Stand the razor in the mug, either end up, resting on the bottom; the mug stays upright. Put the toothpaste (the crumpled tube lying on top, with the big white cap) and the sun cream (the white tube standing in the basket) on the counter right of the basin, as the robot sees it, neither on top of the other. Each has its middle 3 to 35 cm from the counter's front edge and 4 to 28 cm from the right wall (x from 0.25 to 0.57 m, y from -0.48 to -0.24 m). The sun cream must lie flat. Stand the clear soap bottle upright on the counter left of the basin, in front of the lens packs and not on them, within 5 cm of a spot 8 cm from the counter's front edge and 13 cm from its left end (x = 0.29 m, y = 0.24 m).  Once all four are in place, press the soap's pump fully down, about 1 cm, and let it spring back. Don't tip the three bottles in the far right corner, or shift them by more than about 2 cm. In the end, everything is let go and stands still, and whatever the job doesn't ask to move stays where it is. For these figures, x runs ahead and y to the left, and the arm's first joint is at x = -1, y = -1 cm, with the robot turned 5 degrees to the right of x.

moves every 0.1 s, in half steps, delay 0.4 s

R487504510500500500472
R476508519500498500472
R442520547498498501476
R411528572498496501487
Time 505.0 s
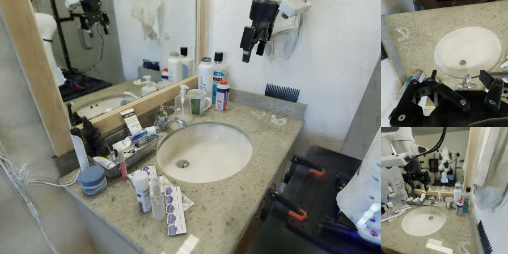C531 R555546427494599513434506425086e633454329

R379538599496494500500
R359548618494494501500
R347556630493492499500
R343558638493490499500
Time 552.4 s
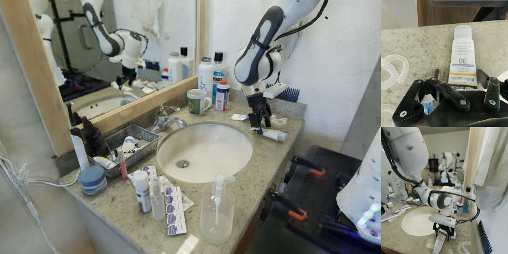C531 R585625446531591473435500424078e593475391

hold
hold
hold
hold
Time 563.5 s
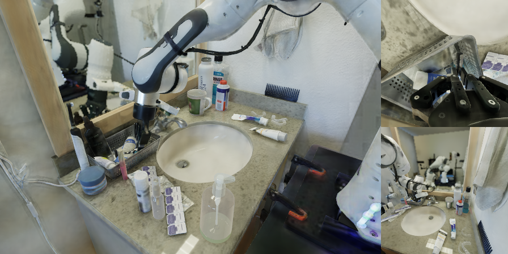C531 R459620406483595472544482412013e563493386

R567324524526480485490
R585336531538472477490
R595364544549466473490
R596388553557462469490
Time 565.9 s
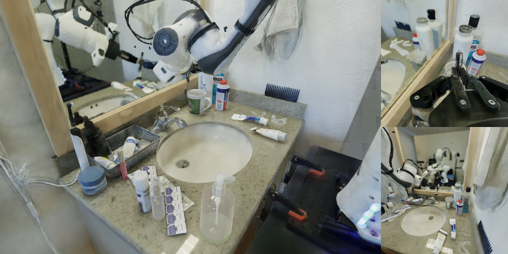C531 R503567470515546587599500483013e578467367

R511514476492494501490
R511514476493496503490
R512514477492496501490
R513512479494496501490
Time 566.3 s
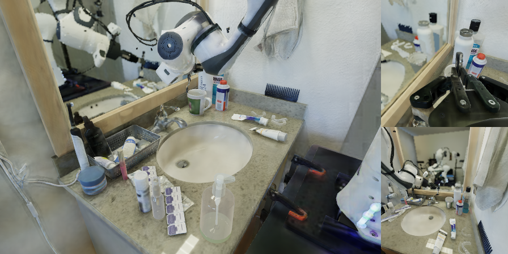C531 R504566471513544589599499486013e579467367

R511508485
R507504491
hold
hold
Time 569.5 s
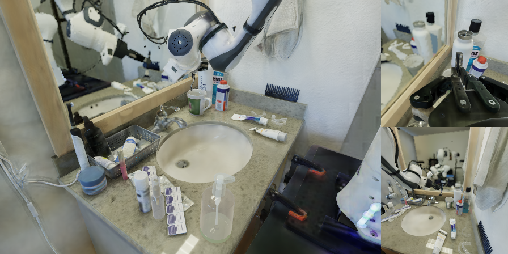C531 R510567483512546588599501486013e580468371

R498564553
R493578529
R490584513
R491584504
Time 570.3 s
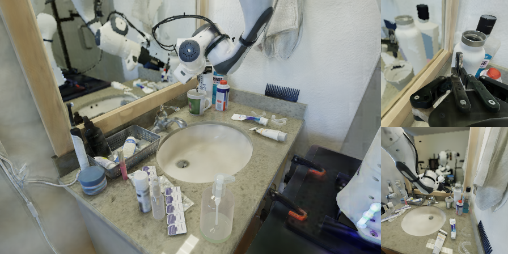C531 R515583503512547588599498487013e574480384

R494544502
R494536502
R496528502
R496522502
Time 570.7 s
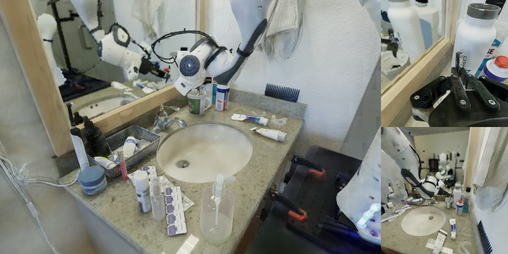C531 R515592502512547587599498488013e571485386

R496518502
R497514503
R497510503
R497506503
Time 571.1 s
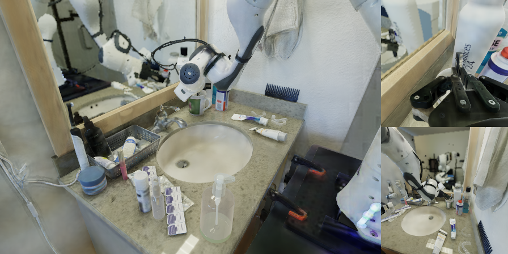C531 R514598502511547587599498488013e569488387

hold
hold
R498500501502500504514
R500500500501500502511
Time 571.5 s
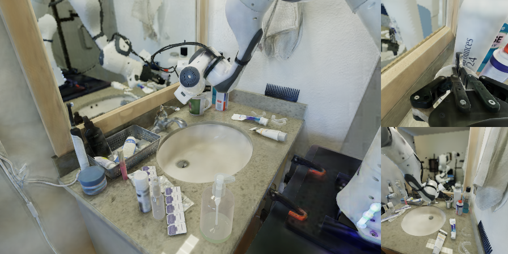C531 R514600502511547587599498488013e568489388

R500500500501500502511
hold
hold
hold
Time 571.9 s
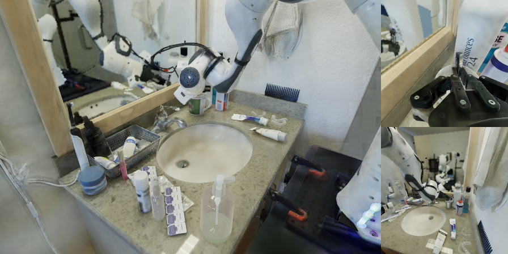C531 R514600503511547588599499488022e568489388

hold
hold
hold
hold
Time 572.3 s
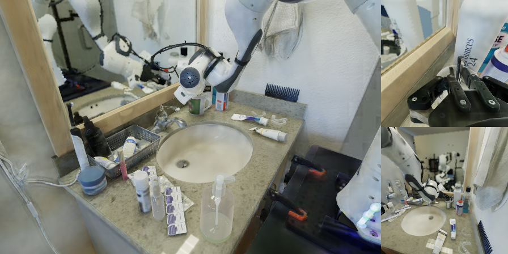C531 R514600503511547588599500488024e568489388

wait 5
R500488489
R499476483
R496442460498502501500
R498406438496504502500
R502372408490514507500
R508348386483524511500
R514344364478532514500
R519350351474536515500
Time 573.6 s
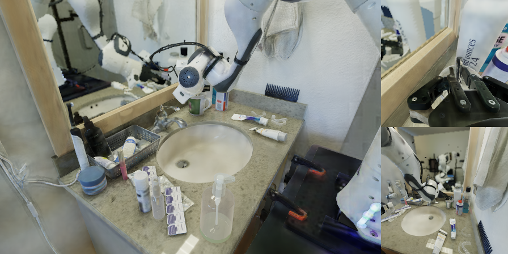C531 R511596501509547588599502488024e569486385

R526384330471536514476
R530414315471536514476
R535452305471536514480
R536476298469536513491
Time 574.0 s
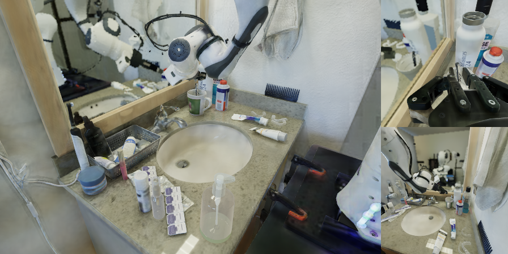C531 R507575487515555582596513474024e575474376

R536492298469536515500
R535496301472538516500
R536498302473538518500
R534496303473538518500
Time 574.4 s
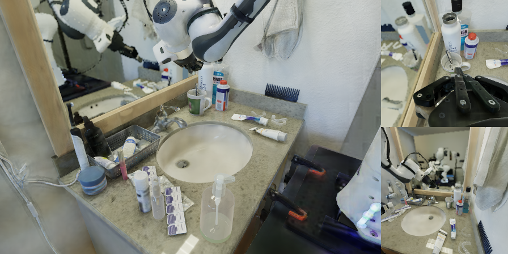C531 R506565461521568570587519455000e583463364

R534496303473538518500
R534494303476538519500
R535494305476538519500
R535494305475538517500
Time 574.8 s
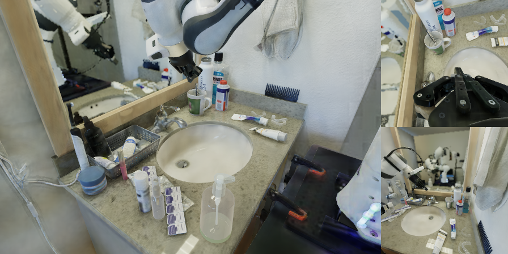C531 R506566430524581553573521435000e590458355

R535494307475536517500
R536494309475536517500
R539498310475536517500
R541502311476536519500
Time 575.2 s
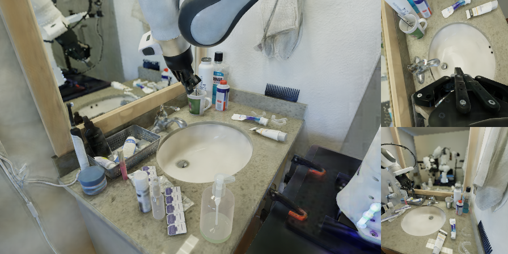C531 R505566405521589539558521421000e595455349

R547508315476534519500
R549514318476534521500
R552520337480530519500
R555522353482528519500
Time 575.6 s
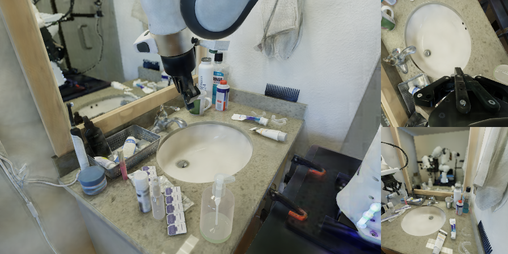C531 R506567374516596521537514408000e603453342

R555522379485524515500
R552520398487520514500
R546518420489516511500
R544516434491512510500
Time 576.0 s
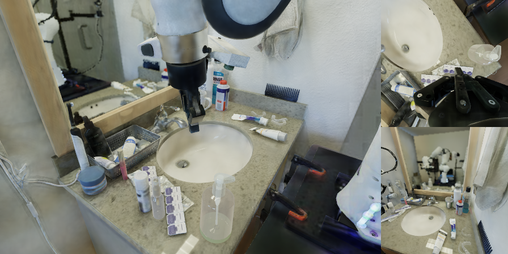C531 R509569351509599509522507403000e610452337

R537512449494510507500
R534510462495506504500
R530508472496504502500
R527506478
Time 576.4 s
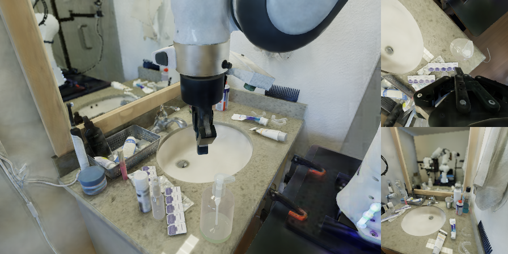C531 R512572338502600502511502401000e617452334

R523504484
R522504486
R521504487
R521504487
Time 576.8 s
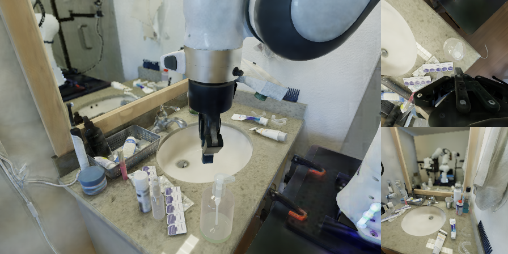C531 R514573334500600501508501400000e620452333

R521504487
R521504487
R518502492
R512500497
R507498501
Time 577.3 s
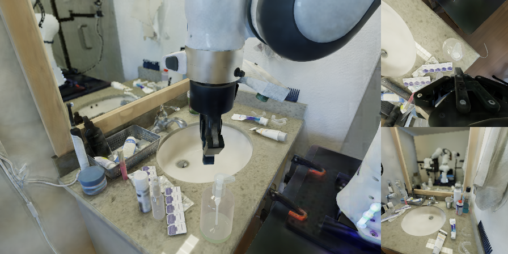C531 R515573333500600500507500400000e620452333

R502500504
R500500504
R498502505
hold
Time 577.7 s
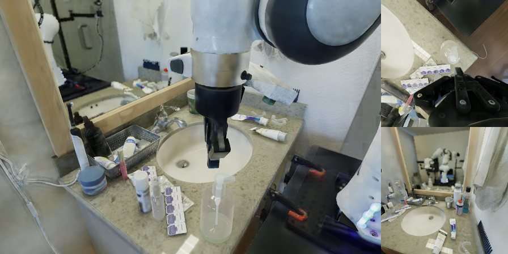C531 R517573331500600500507500400000e622452332

hold
hold
hold
hold
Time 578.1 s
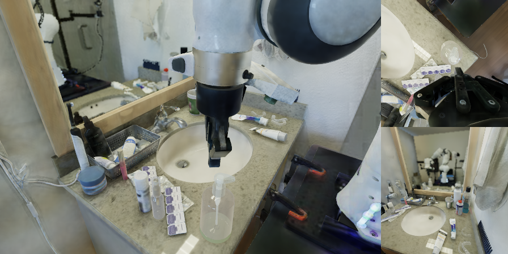C531 R517573332500600500507500400000e623452331

R504512500
R512522502
R520540502
R524556505
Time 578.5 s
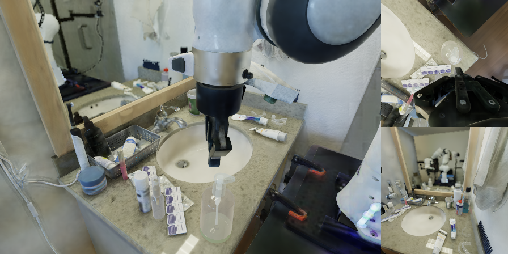C531 R517573332500600500508500400000e622452331

R521556504
R519552503
R513544501
R511540500
R513540499
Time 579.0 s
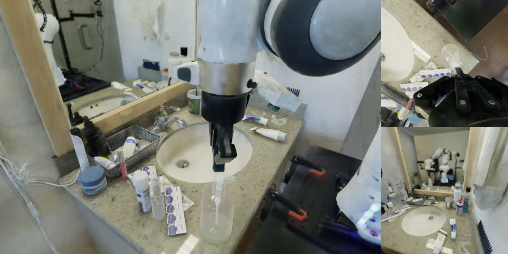C531 R521579333501600500508500400000e622452332

R519548498
R522554500
R526560500
R526558500
